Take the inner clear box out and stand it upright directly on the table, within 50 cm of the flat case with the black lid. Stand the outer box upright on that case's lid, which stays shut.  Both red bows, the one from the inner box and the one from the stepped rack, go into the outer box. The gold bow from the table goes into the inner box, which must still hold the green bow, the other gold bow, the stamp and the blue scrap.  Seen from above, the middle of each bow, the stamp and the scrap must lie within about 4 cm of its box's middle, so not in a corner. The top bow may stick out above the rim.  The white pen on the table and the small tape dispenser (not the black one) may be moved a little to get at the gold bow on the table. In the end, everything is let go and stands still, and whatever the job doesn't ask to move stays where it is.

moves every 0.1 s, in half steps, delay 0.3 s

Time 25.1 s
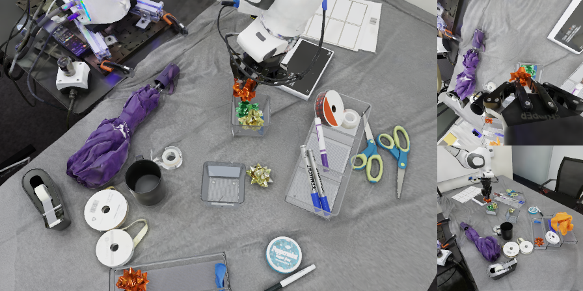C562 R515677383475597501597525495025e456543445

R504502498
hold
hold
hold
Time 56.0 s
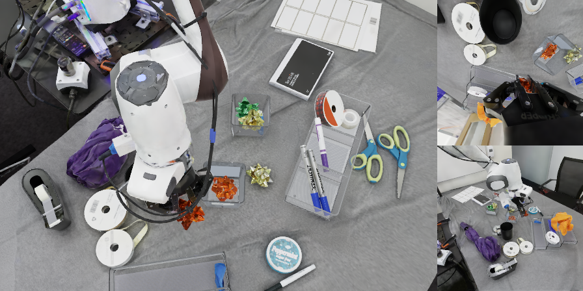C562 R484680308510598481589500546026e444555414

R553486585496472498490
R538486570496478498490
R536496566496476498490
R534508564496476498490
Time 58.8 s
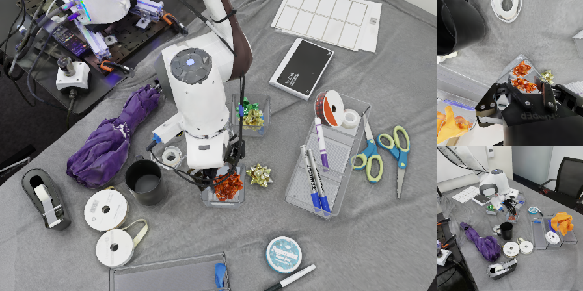C562 R502696329516597482575500566069e449558416

R498500504
R498500504
hold
hold
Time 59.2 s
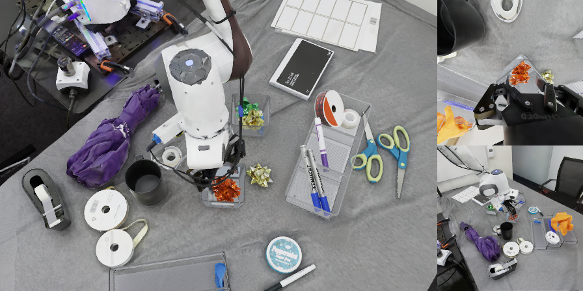C562 R502697330516597482575500566072e449558415

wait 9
R498496500
R498496500
R498496500
R498496500
R498498500
hold
hold
hold
hold
R500484500
R500468500
R502436500
R504412502
R508418505506512504460
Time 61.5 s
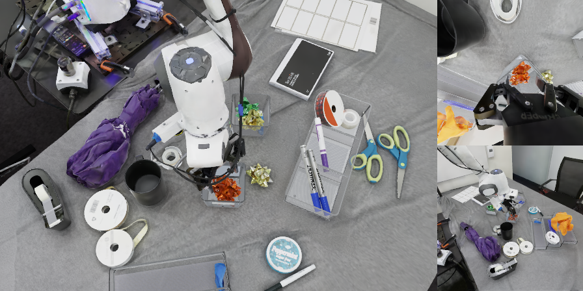C562 R501696330516597481575500566072e449557416

R512434507510526507460
R516456507513536511461
R526472502513542513472
R532482494513544513483
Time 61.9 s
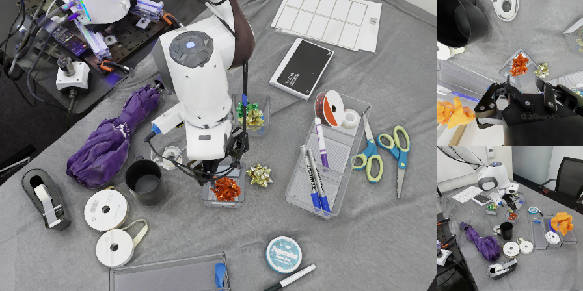C562 R503685329515597481577500563064e448553420

R535484488513546515493
R537486482513548515500
R539490478513548515500
R541494475513548517500
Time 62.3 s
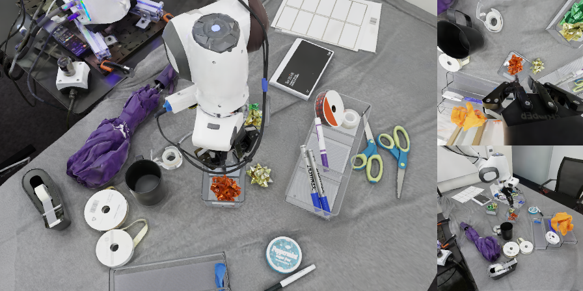C562 R505678331507599485589500545030e451551426

R540496473513548517500
R540496473511548517500
R540496473511546517500
R535502476509538515500
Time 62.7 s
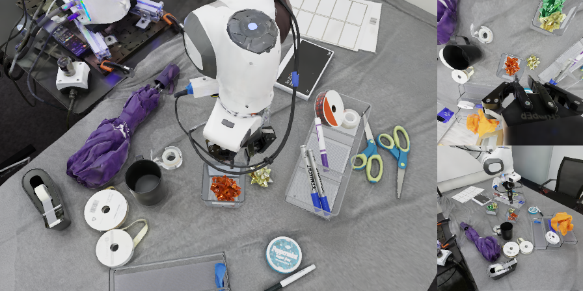C562 R510674332498600492598503521030e456553427

R531506478509528511500
R523514481506516508500
R517518485504508506500
R513518489
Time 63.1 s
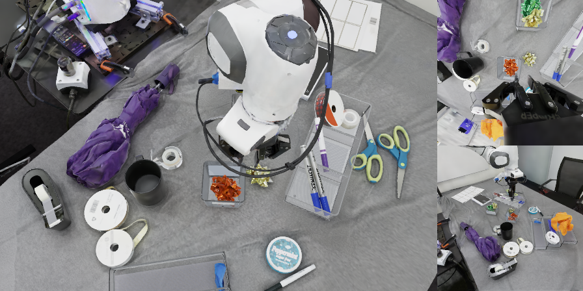C562 R514670330490600498600509499030e460558425

R511518491
R512516493
R510516495
R510514495
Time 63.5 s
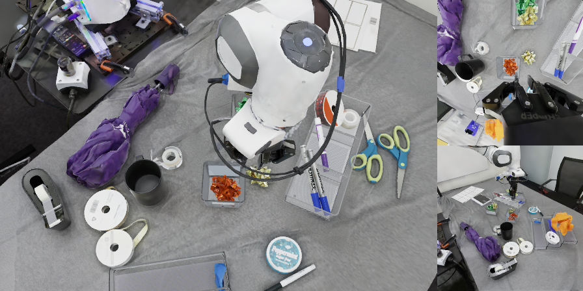C562 R515670329488599499599512494030e462561424

R508512494
R506506496
R502500496
hold
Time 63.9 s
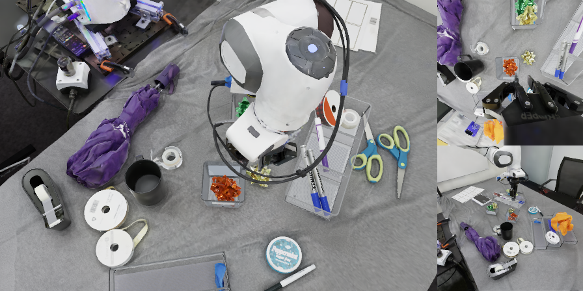C562 R516671329487599500599513494030e463563423

R498494500
R496496502
R498498504
R498498504
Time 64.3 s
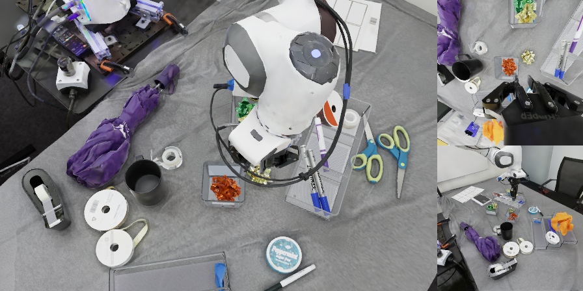C562 R517673328487599500599513494030e464565422

R498498506
R498498506
R498498506
R498498506
R498498506
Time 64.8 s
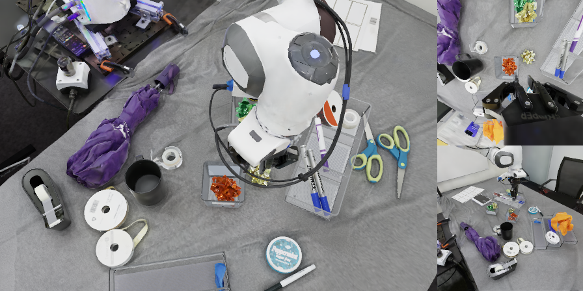C562 R517672327487599500599513494030e464565422

R498498506
R498498504
R498498504
hold
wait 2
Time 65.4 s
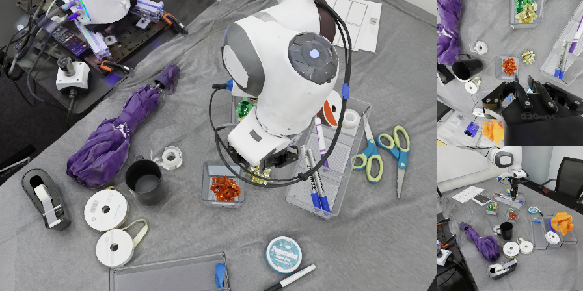C562 R517672328487599501599513494030e464565422

hold
hold
hold
R500518496
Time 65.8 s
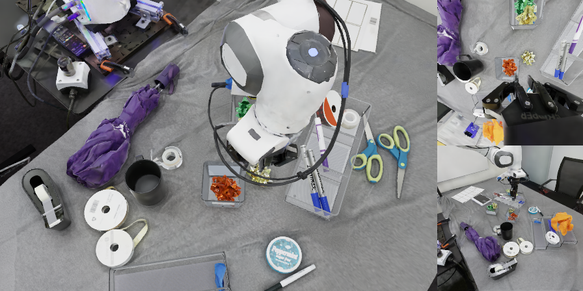C562 R516672329487599501599513494030e463564422

R498534496
R498562496498496498500
R496586492
R497584490
R497586488498496500500
R499582488
R501572486
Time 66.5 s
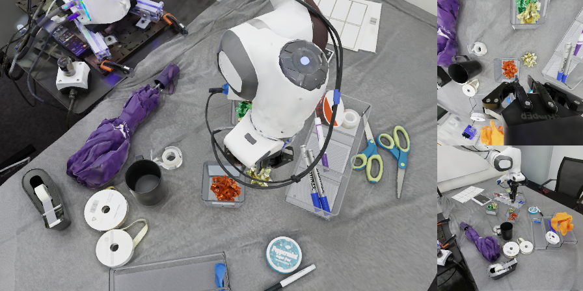C562 R515678330488599502599512495030e464565422

R501564486
R501554486
R503546486
R505532486
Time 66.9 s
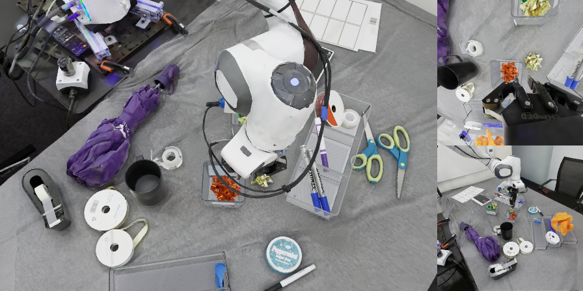C562 R514689330487599502599513497030e465569420

R505522486
R507516486
R507512486
R507512488498500500470
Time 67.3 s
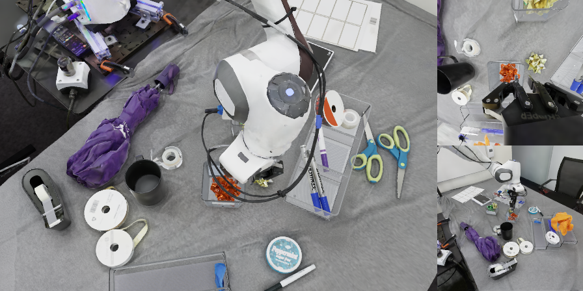C562 R513694330487599502599513497030e466572419

R507512488498500500470
R507512488498500500473
R505510488498500500484
R503506490498500500494
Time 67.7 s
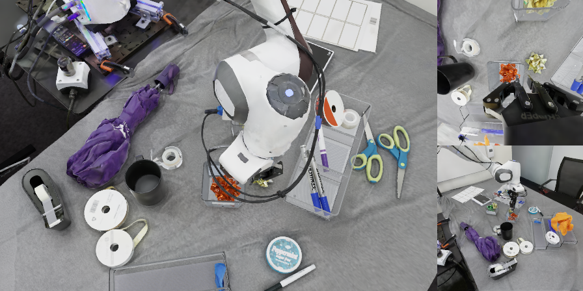C562 R513694330488599502599513497022e466572419

R501506492
R500506496
R498506498
R496506498
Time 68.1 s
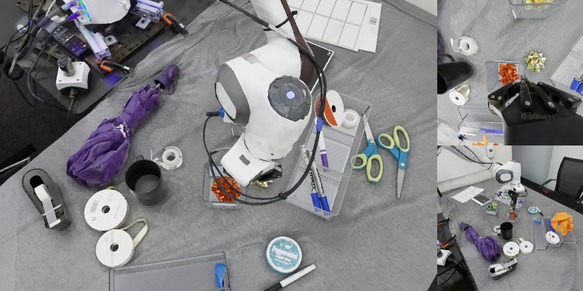C562 R514695329488599501599512497003e467573418

R496506500
R496506500
R496506500
R494496502
R492486504
R492458504
R492430504
R494388506
R495352512
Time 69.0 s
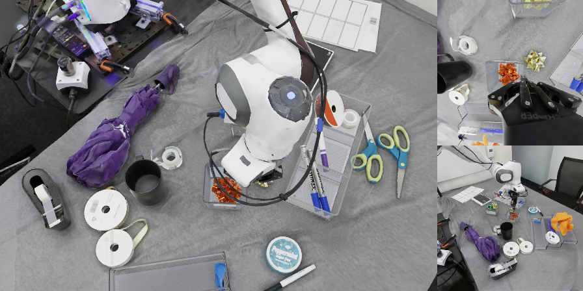C562 R514695328488599501599512497003e467573418

R493354520
R490370525
R486414525
R482450525502498506498
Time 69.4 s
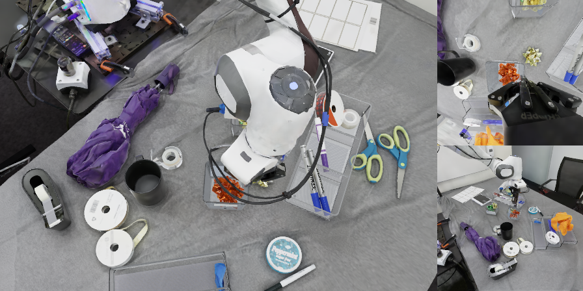C562 R515685326490599499599510496003e465570419

R479474523502498508498
R479482523502498508498
R479480521500498508498
R481480521500498508498
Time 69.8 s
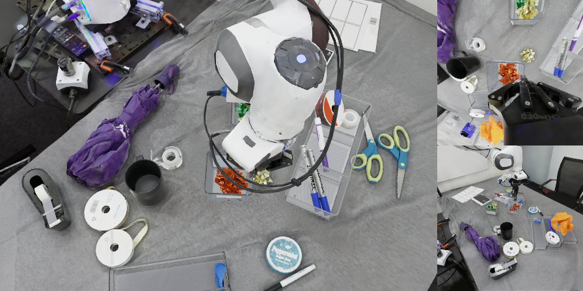C562 R516674326491600500600509496003e463564421

R485478519
R489480517
R493484512
R494492506
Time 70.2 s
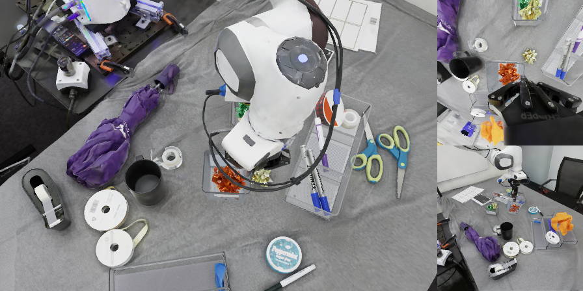C562 R515674327488599500599512497003e463564422

hold
hold
R504506496
R506504496
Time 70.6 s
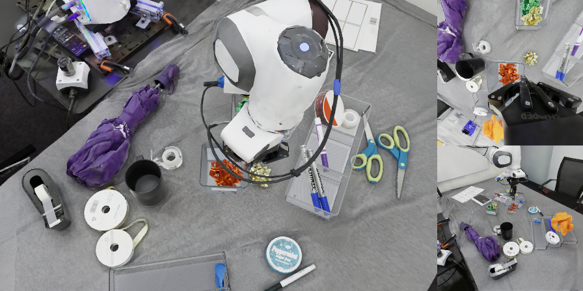C562 R513671329487599500599513498003e462561423

R506502494
R506502494
R506502494
R506502494
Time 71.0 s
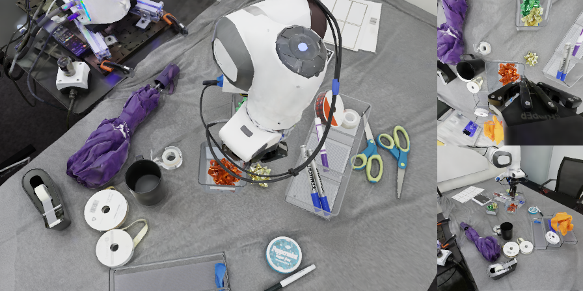C562 R513671329487599501599513497003e462561424

R506502494
R506502494
R506504494
R504504494
R504504496
R502504496
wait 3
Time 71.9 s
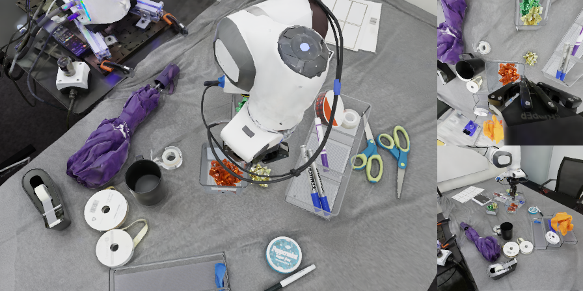C562 R514671329487599500599513497003e462561423

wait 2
R505488510
R511476521500502498498
R527470546500506498498
R538464570502510498498
R537466578502510500498
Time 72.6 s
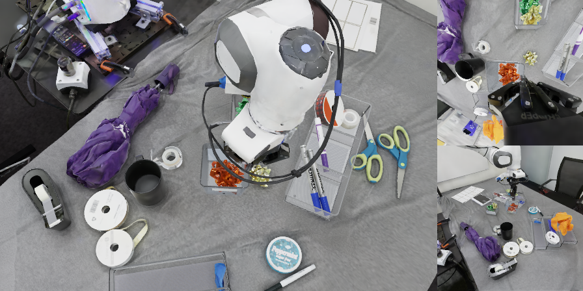C562 R514671329487599500599513497003e463562424

R536474592504510500498
R532480600504512502498
R531486606504512502498
R517488587504510502498
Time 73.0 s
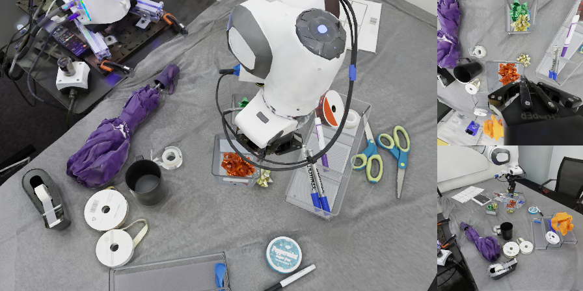C562 R521668334489599499599511492003e464560426

R520488589504510502498
R522488589504510502498
R526490597504512500498
R519490583504510500498
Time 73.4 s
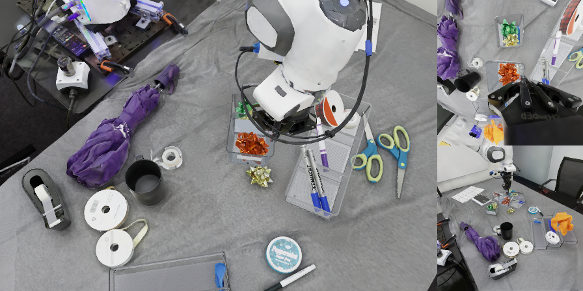C562 R528668345488599500598512487003e465558432

R521490587504510500498
R526488589504510500498
R530488596504512500498
R521490583504510500498
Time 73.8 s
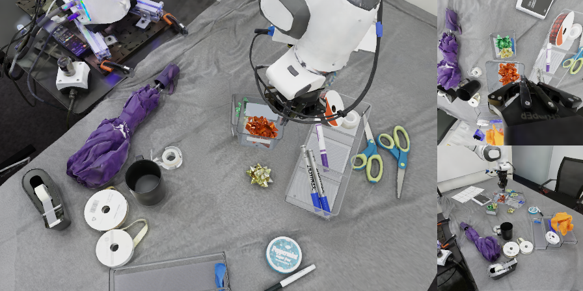C562 R534668355488599501598512482003e466556436

R523490587504510500498
R524490589504510500498
R530490596504512500498
R521490583504510500498
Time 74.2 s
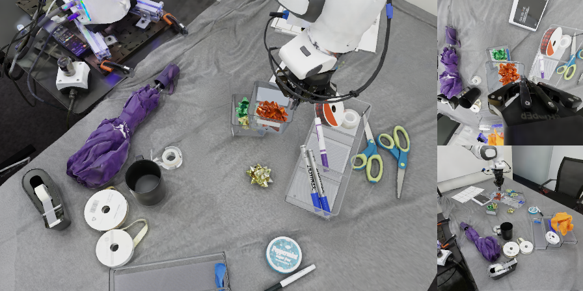C562 R541668365488599501597512477003e467555440

R523488587504510500498
R524488589504512500498
R528488596504514500498
R519490583504510500498
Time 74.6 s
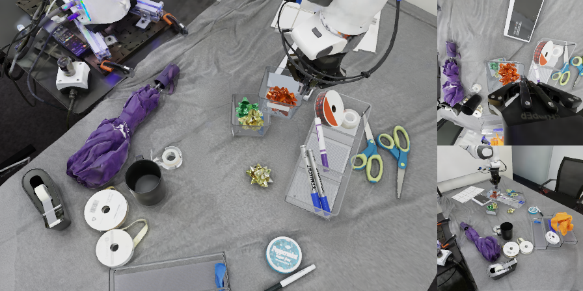C562 R547668375488599501595512472003e469555443

R521490585506510500498
R523490587506512500498
R530490594506514500498
R523488581506510500498
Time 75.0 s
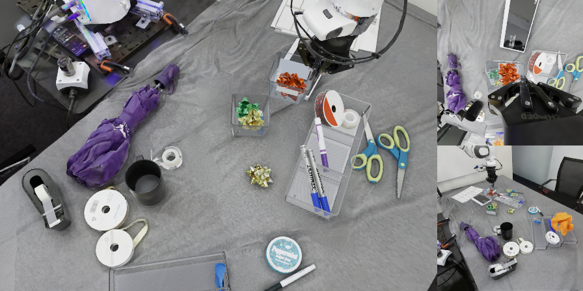C562 R554667385488599501594512467003e470554447

R527488584506510500498
R531488586508512500498
R538488594508514500498
R529488578508512500498
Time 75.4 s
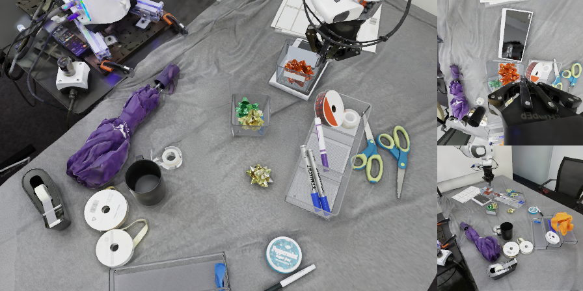C562 R559668396488599501592511463003e471554451

R531498580506512502498
R533508580506516502498
R528510570506514502498
R526536565506510502498
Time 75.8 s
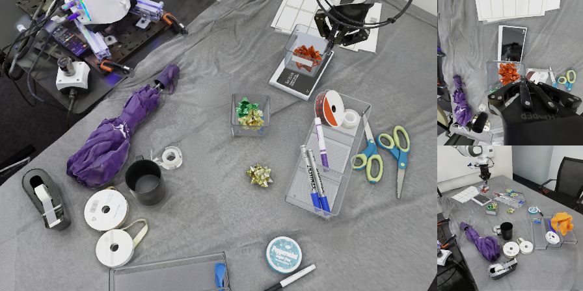C562 R565667406490599502590510458003e472555454

R523558555506506502498
R516576539506504502498
R514584525506502500498
R511578515
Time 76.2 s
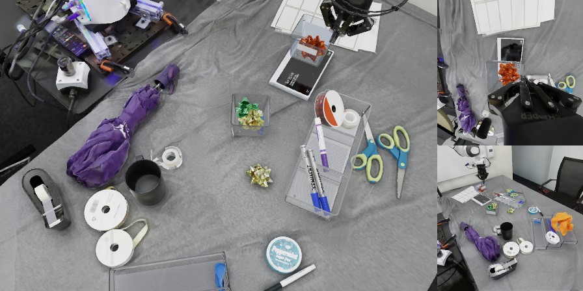C562 R569669415490599503588511453003e474556457

R509552509
R509540509
R509530509
R507526512506502498498
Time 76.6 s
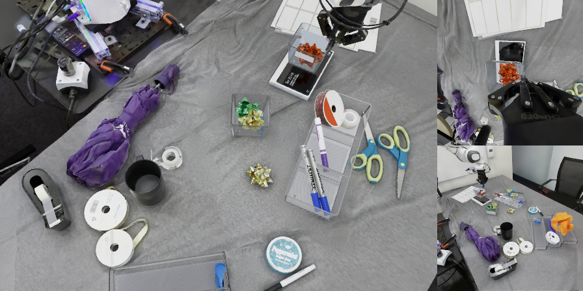C562 R570681418488599503587512452003e478561457

R505526512506500498498
R505524512506500498498
R505518512506500498498
R505516510506500498498
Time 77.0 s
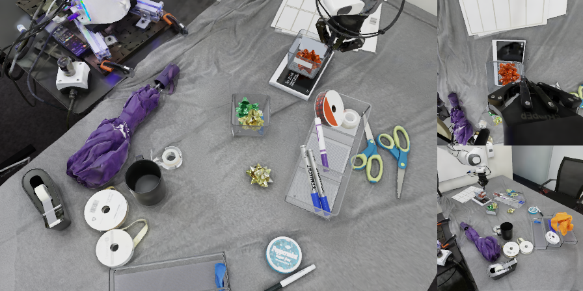C562 R570686418488599503587512452003e480564457

R505516510506500498498
R505518510506502498498
R505516512508502498498
R505512512508500498498
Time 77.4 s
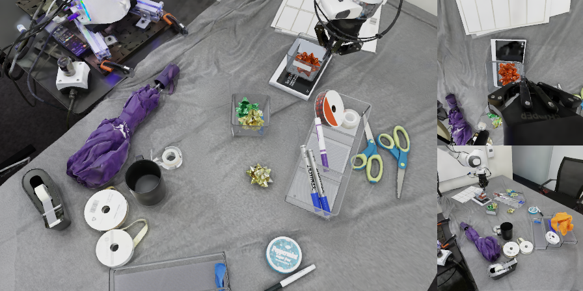C562 R570688418488599503587512452003e481565457

R505508510508500498498
R505506510506500498528
R505506510506500498528
R503506510506500498525
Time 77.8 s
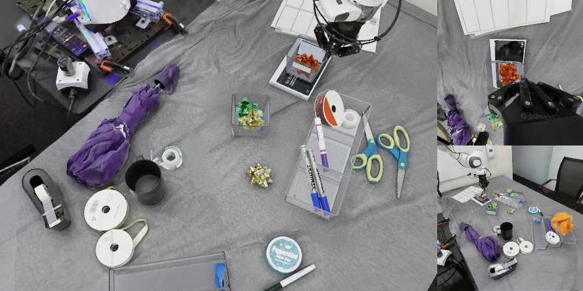C562 R570690418488599503587512452003e482566457

R502506508506500498515
R500504506504498500505
hold
hold
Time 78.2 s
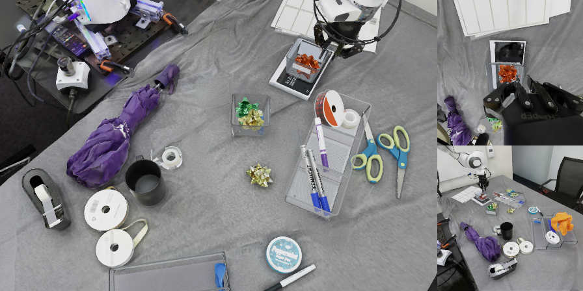C562 R571691419489599504587512451028e482566457

hold
hold
hold
hold
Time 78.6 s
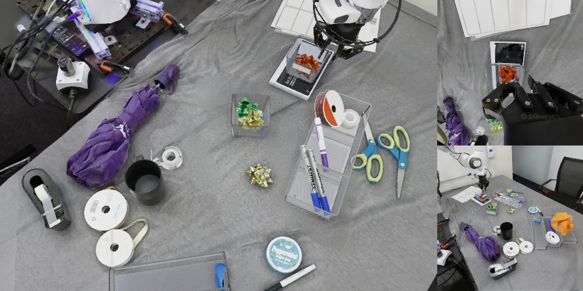C562 R571691419489599505587512452031e482567456

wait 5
R500482498
R502464498
R503436492
R501412484
R484414463498496498540
R469426446498492498540
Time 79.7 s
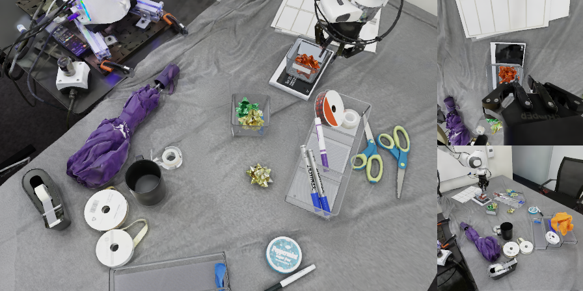C562 R572690419489599506587513453031e482566456

R449452429498488498540
R433476418498486498533
R425490415496484498523
R440494438496488498513
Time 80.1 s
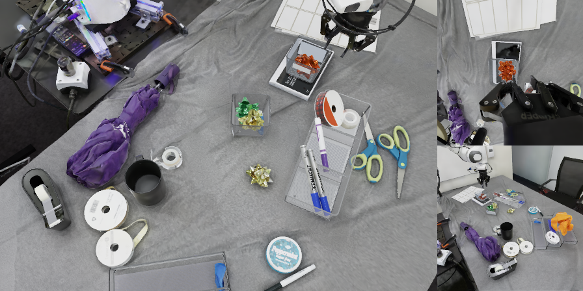C562 R573679415491599506588511454049e479563455

R444494439496488496500
R444492439494486496500
R439490428494484494500
R446490439494486494500
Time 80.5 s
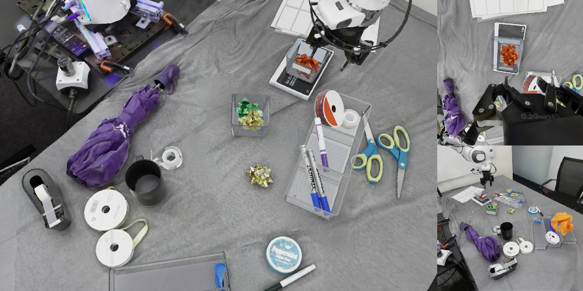C562 R565678403491599506591511460077e476560451

R444490435496486494500
R442488433494484494500
R439490426494484494500
R446490439494486496500
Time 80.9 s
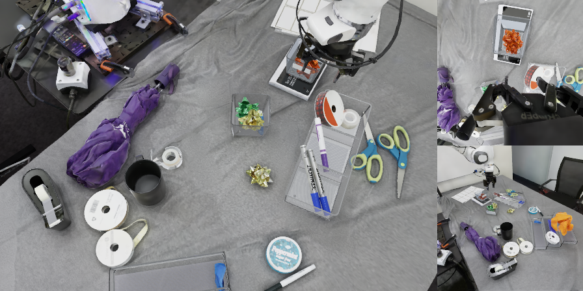C562 R559678393492600505594509466077e474559447

R446490437494486496500
R444490435494486496500
R441490428494484494500
R448490439494486496500
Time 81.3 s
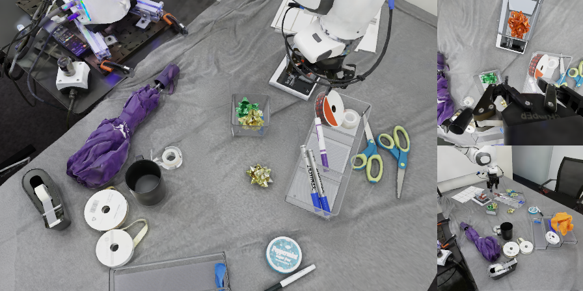C562 R553678382494600504596507472077e472558444

R446490437494486494500
R446490433494486494500
R441490428494484494500
R450490443496486496500
